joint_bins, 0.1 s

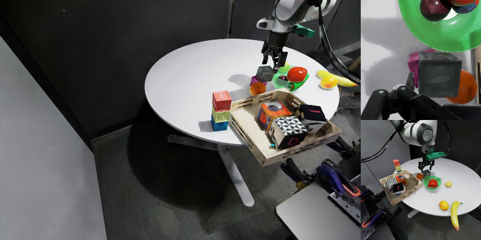R joints -24 37 16 -105 -14 139 -72, 635 -104 113, -1 0 -100, -95 32 2, 88. Camera 144 540 546, 66 -25 -71, -43 -90 -8

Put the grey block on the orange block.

128 129 128 128 128 129 128 255
